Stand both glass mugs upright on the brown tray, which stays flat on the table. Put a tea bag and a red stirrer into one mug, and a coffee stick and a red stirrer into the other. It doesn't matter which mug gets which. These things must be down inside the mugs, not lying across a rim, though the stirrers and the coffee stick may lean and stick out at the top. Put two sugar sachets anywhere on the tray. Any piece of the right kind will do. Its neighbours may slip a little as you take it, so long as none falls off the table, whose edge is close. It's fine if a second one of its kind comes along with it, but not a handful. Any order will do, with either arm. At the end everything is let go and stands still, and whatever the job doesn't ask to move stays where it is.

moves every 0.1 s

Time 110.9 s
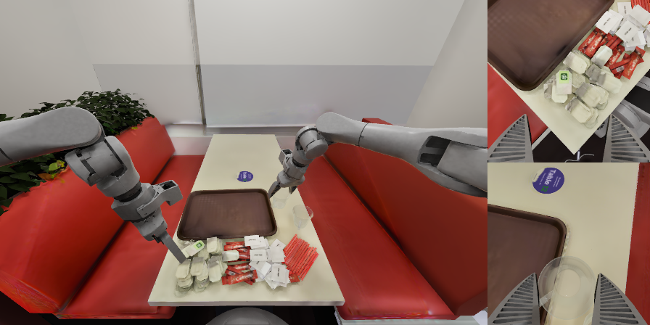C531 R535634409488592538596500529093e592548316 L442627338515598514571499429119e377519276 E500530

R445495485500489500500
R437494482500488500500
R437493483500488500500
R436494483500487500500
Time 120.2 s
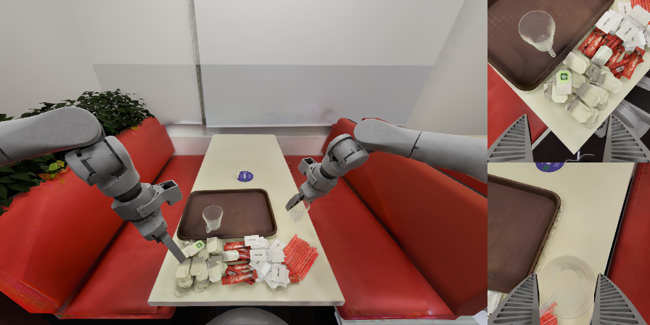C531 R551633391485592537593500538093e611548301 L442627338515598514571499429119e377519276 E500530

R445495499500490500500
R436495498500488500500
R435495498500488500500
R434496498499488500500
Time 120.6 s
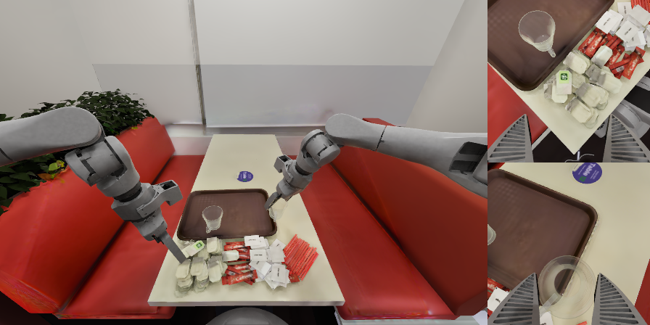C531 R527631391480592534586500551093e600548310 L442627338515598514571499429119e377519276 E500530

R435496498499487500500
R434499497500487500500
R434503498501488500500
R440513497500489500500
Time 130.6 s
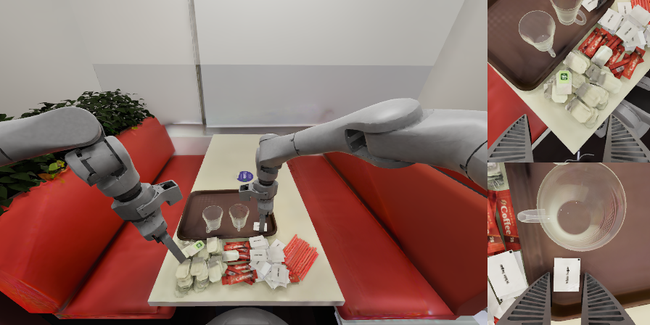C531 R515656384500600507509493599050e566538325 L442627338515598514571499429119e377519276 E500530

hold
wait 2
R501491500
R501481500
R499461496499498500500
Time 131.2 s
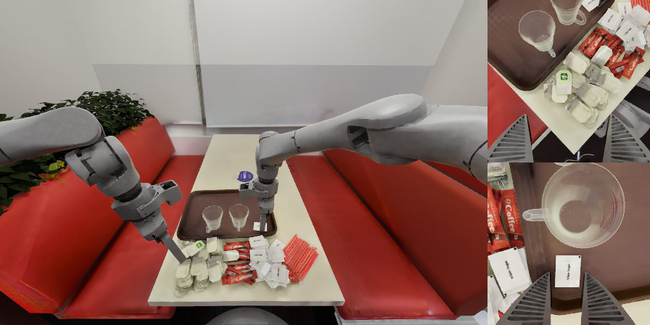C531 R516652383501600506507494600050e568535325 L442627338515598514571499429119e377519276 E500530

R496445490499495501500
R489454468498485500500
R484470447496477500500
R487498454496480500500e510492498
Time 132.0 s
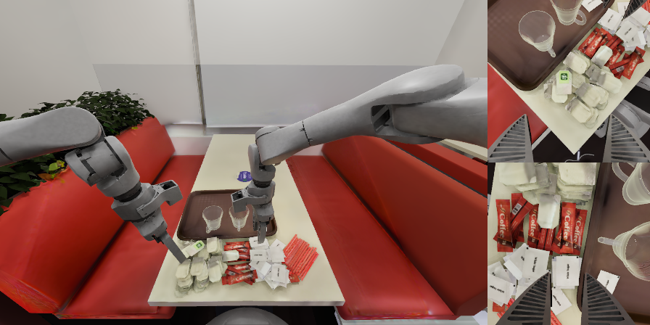C531 R510645362500600500477500597050e573526325 L442627338515598514571499429119e377519276 E500530

R499504499
hold
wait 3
R500504501
R500509501
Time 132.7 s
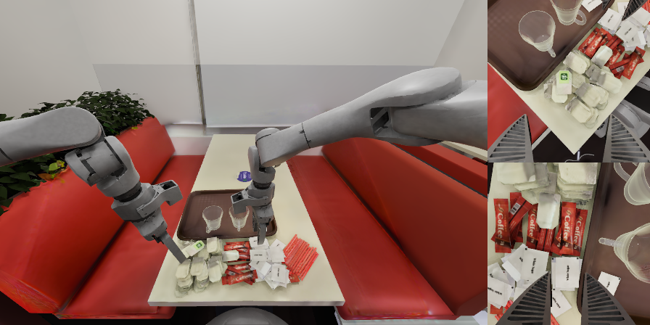C531 R509647363500600500477500597050e573528325 L442627338515598514571499429119e377519276 E500530

R499515500
R499518499
R499515499
R499510499
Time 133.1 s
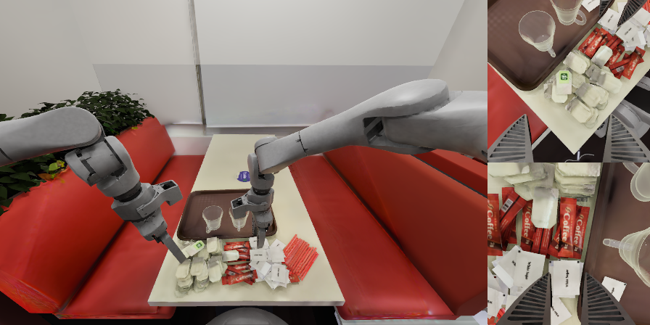C531 R509652363500600500477500597050e572531325 L442627338515598514571499429119e377519276 E500530

R499504499
R500501499
R500500500499501500495
R500500500499501500495
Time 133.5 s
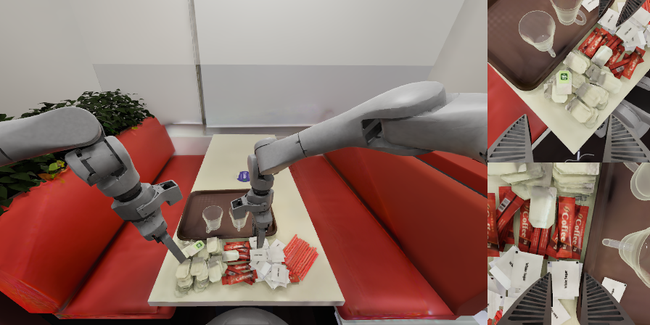C531 R509653363500600500477500597046e572532325 L442627338515598514571499429119e377519276 E500530

R500500498499500500493
R500500498500500500493
R500500499500500500493
R501500500500500500493
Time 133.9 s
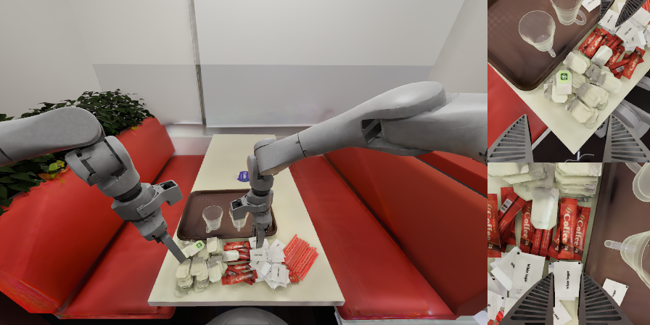C531 R509653363500600500477500597040e572532325 L442627338515598514571499429119e377519276 E500530

R501500501500500500495
R501500501500500500495
R500493500500500500507
R500486500
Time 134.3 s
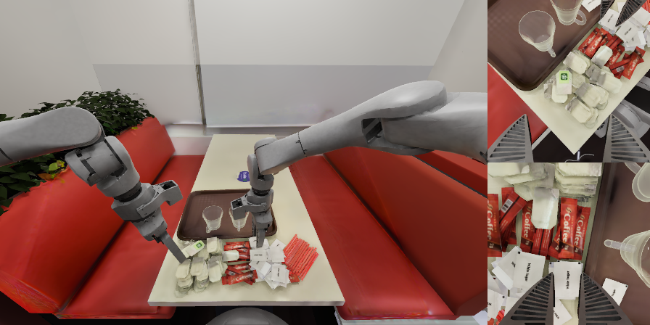C531 R509652362500600500477500597040e572531325 L442627338515598514571499429119e377519276 E500530

R500477501
R500471501
R500476502
R500483502
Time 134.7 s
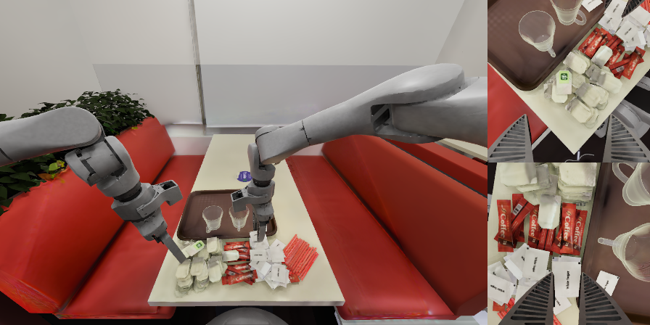C531 R509644363500600500477500597040e573526326 L442627338515598514571499429119e377519276 E500530

R499491501
R499496500
R499498500
R499498500
R499498500
R499498500
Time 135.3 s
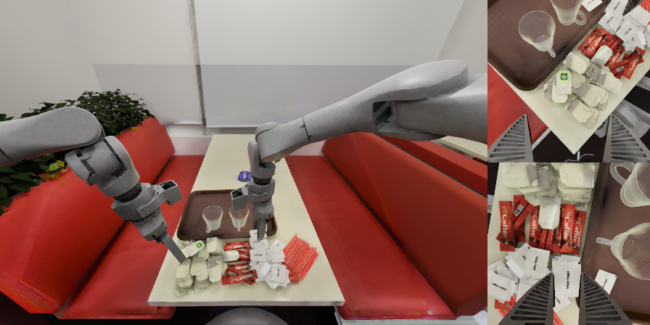C531 R509643363500600500477500597040e573525325 L442627338515598514571499429119e377519276 E500530

hold
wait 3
R501499510501503500500
R503498521502506501500
R506498541504511501500
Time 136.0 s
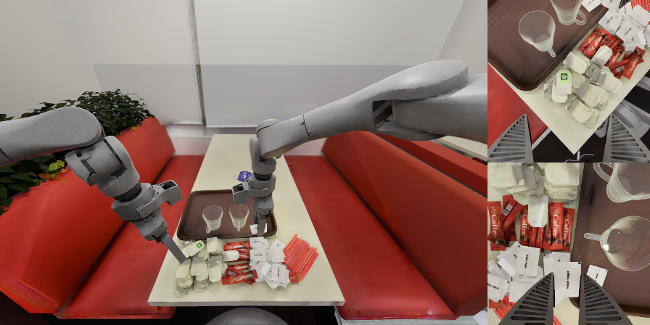C531 R510641370499600503483497599040e572525326 L442627338515598514571499429119e377519276 E500530

R508499555506514501500
R509505561507515501500
R509512561507515501500
R506526544505511500500
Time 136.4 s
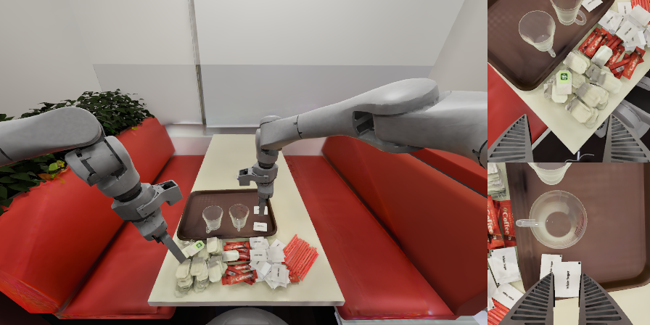C531 R515642394499599512505488599040e566532326 L442627338515598514571499429119e377519276 E500530

R502537527503507500500
R499535510e485534495
R498528502e492526495
R499522495
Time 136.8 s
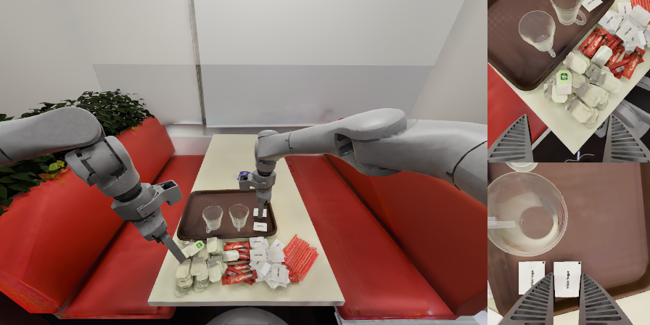C531 R515653399500599514510486599040e561543325 L442627338515598514571499429119e377519276 E500530

R500514497
R499507499500499500514
R500504501500499500511
R500503501500499499506
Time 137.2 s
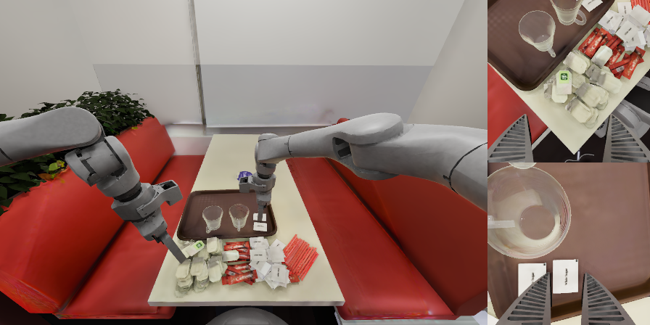C531 R514655399499599513510487599050e560545324 L442627338515598514571499429119e377519276 E500530

R500503500
R500503499
R501503499
R501502500
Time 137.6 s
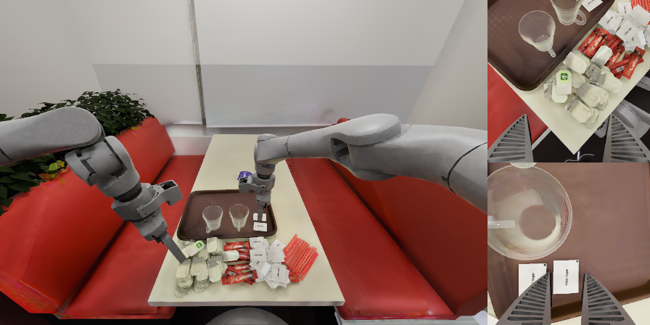C531 R514655399500599513509487599050e559545324 L442627338515598514571499429119e377519276 E500530

hold
hold
hold
hold
R500491500 L506504508498500502460
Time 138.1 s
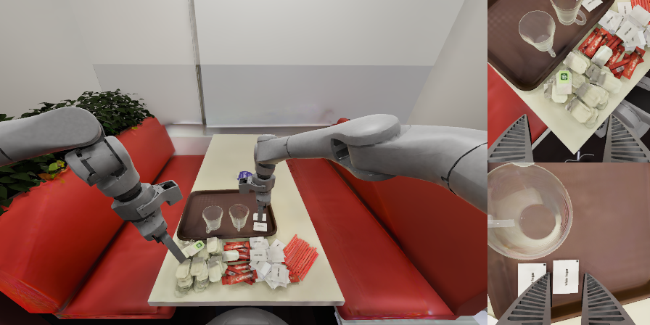C531 R514656398500599513509487599050e560544324 L442629337514598513571499430109e379519279 E500530

R500483500 L513509516496500504460
R506465497500497502500 L527508542495500508460
R512453492498495503500 L536513554493500511474
R532464481495486507500 L533518548495502509483
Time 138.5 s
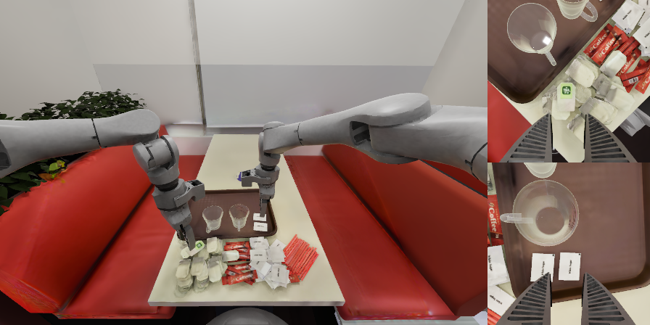C531 R517644394496599510500490599050e570536325 L451636350503600502572499431050e393519304 E500530

R546481469492477510500 L525522532497502505500
R551491467492478510500 L512521512498501502500
R543492471493480510500e552500476 L505517501e512496508
R530494480495486507500e532504483 L501509498e507488504
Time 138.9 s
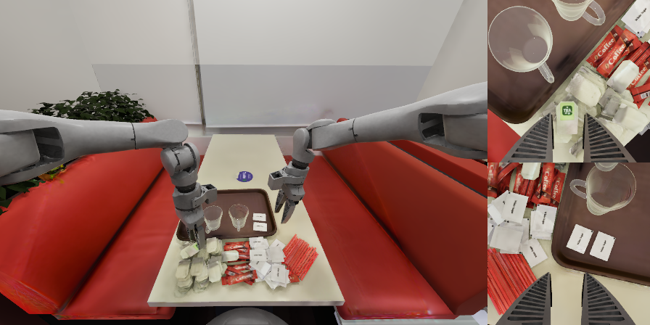C531 R535641382483598496470499595050e594530318 L455644354499600498571499430048e405519314 E500530

R519497486496492505500 L503497507
R509499494498497502500 L503496505
R504500498
hold
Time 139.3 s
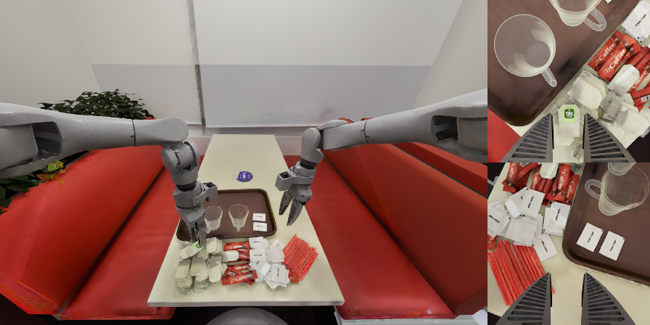C530 R539641379480598493466500594050e599531315 L457643356500600500571500430048e407517315 E500530

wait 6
L500505500
L500509500
L500515499
L500518498e507497504
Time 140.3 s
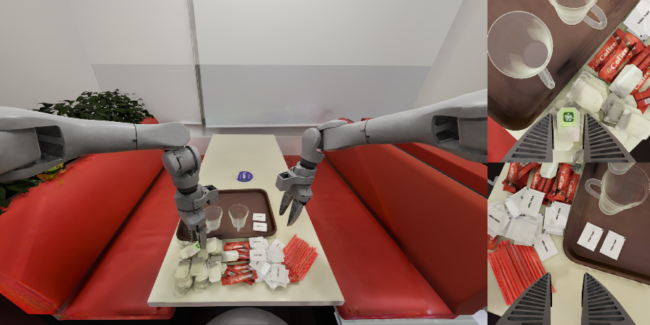C530 R540641379480598493466500594050e599531315 L457648354500600499571500429048e407518315 E500530

L500515498e509491505
L502503507
L502500506
hold
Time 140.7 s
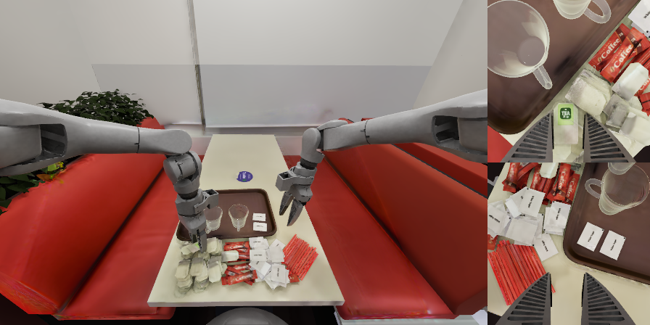C530 R540641379480598493466500594050e599531315 L457651355500600500571500430048e409516316 E500530

L500501501500500500495
L499501501500500500495
L499500501500500500493
L499500500500499500493
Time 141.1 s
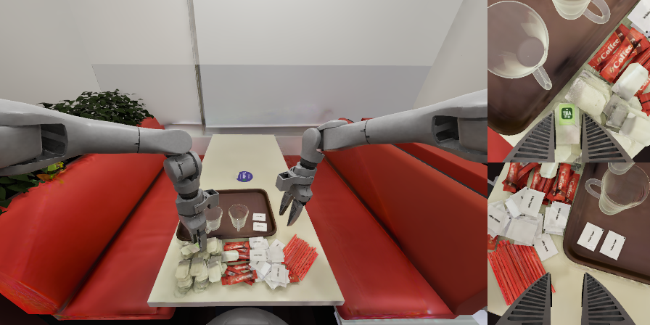C530 R540641379480598493466500594050e599531315 L457651355500600500571500429039e409516316 E500530

L499500500500499500493
L500500500500500500493
L499500500500500500495
L499500500500500500493
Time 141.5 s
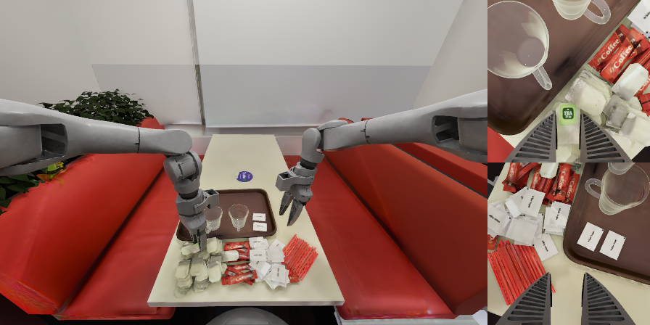C530 R540641379480598493466500594050e599531315 L457651355500600500571500430036e409516316 E500530

L499500500500500500507
hold
L500493500
L500486500
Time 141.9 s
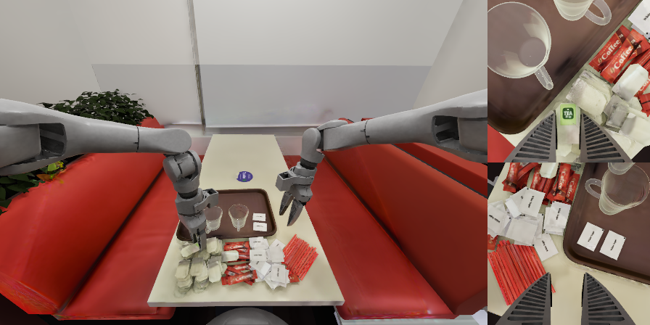C530 R540641379480598493466500594050e599531315 L457649355500600500571500430036e409515316 E500530

L500477500e503477498
L500472500e504471497
L504474506
L503483504
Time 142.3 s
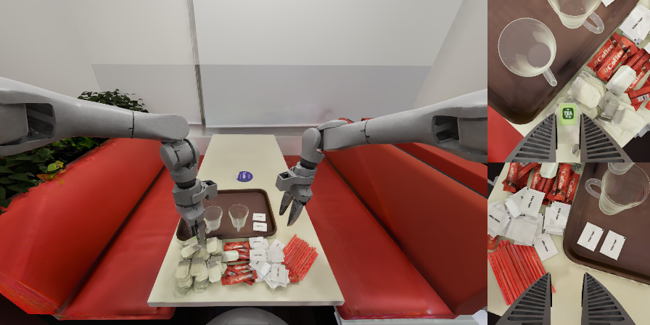C530 R540641379480598493466500594050e599531315 L457641356500600500571500430036e410507315 E500530

L501493499
L500498498e504493500
L499499498e504494501
L504497502
